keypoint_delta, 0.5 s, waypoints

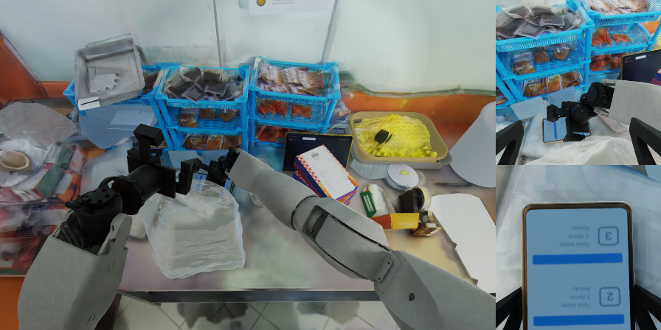R -154 812 485, -55 83 10, 17 -1 98, 88. L -161 440 330, 31 43 85, 94 0 -34, 89. Base. Head 0 55. Camera 849, 0 82 58, 100 0 0

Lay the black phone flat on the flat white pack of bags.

R499498501500499509497499494 L500500500500500500500500500 B500500500
